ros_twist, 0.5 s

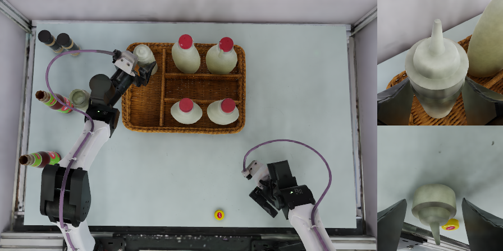R 176 -289 18, -2 0 -100, 75 -66 -1, 71. L 608 142 114, 82 -56 -14, -56 -83 0, 58. Camera 302 1 1008, 11 0 -99, 1 -100 0

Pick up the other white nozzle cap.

right_twist: {linear: {x: 0.000, y: 0.000, z: 0.000}, angular: {x: 0.00, y: 0.00, z: 0.00}}
right_gripper: {position: 0.042}
left_twist: {linear: {x: 0.000, y: 0.000, z: 0.001}, angular: {x: 0.00, y: 0.00, z: 0.00}}
left_gripper: {position: 0.083}
